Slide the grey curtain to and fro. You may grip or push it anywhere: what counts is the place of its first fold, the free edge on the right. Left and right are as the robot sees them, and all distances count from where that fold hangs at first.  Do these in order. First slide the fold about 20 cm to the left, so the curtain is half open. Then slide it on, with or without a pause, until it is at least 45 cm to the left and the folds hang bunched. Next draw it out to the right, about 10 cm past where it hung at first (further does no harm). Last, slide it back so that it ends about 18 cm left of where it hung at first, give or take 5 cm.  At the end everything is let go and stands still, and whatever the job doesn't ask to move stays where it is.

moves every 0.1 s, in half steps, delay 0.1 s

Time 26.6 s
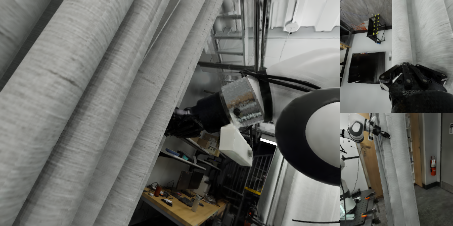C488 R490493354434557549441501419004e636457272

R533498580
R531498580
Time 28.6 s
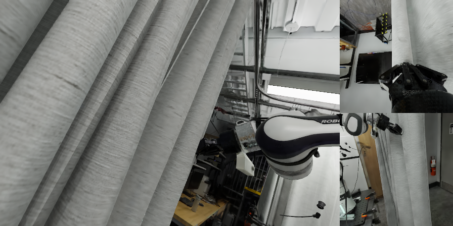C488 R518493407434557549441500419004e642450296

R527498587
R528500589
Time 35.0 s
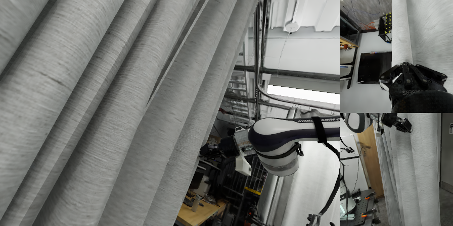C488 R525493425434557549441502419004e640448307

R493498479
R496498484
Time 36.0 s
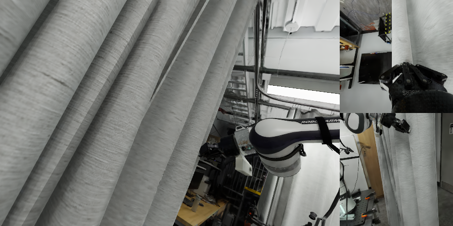C488 R524493422435557550440501420004e640449304

R500498500498500501540
R501498498498500501540
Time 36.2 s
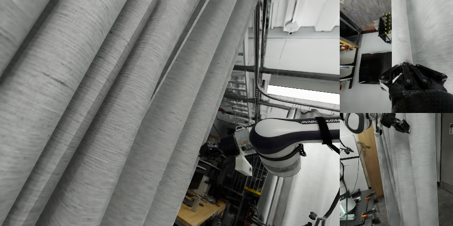C488 R524493422435557550439500421007e641449304

R503500497500498500540
R505508497501498496540
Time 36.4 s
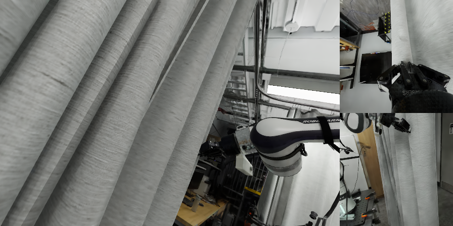C488 R524491422434556550439499421026e641449304

R512516493499498496540
R520520487500498494540
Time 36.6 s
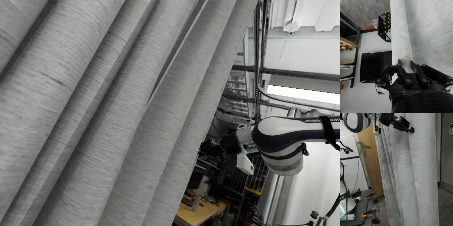C488 R524490421434556550439499421041e642449304

R541522474500498494540
R557522462500498494533
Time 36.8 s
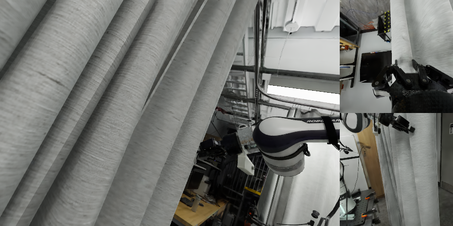C488 R525490421434555550439498421060e643450303

R551522467498498493523
R552520463498496493513
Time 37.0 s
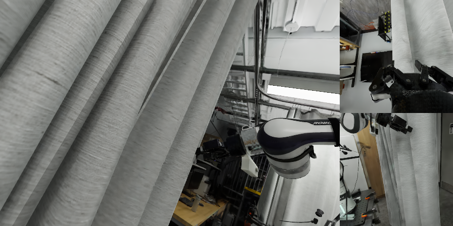C488 R529490418434555551438498421084e646452299

R546520463500496494500
R543522467500496492500
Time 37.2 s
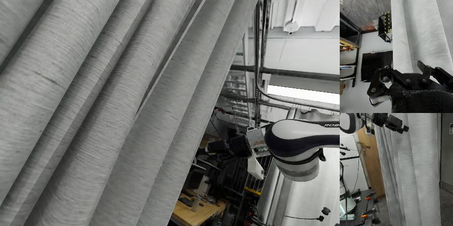C488 R532490416433555550439498421088e648454297

R537522471500498492500
R532522476498498491500
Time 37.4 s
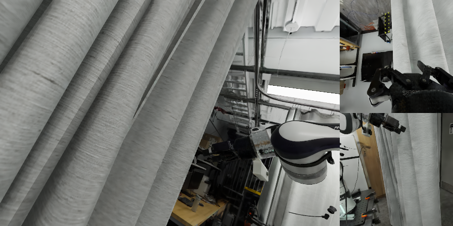C488 R535490414433555550439498421088e651456293

R528522481498498491500
R525524484498498491500
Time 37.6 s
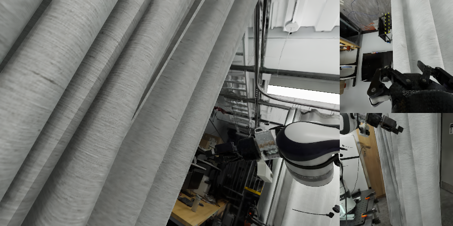C488 R536490412433555550439498421088e652457291

R524524488498498491500
R520524489498498491500
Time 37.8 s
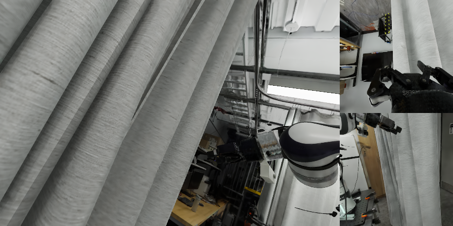C488 R538490411433555550439498421088e653459290

R520522489500498492500
R519522491500498492500
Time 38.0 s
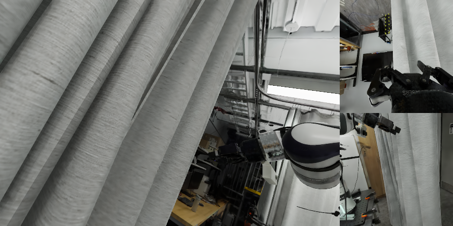C488 R539490410433555550439498421088e654460288

R517522492500498492500
R514522496498498491500
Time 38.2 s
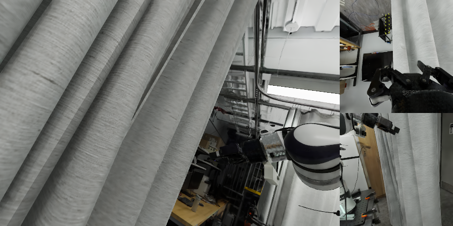C488 R540490409433555551439498421088e655461287

R509522498498498491500
R508522500498498491500
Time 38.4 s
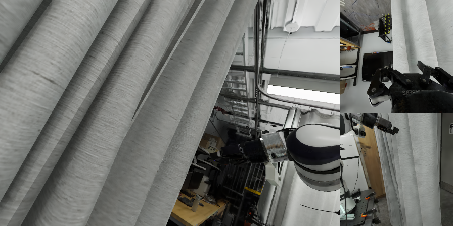C488 R540490409433555551439498421088e655461287

R506522502498498491500
R506522502498498491500
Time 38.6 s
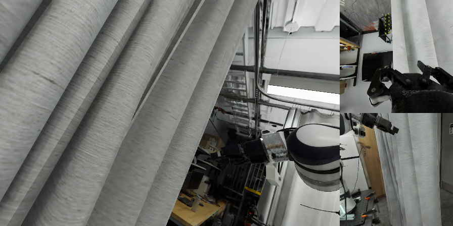C488 R540490409433555550439498421088e655461287

R505518504500498494500
R503512505
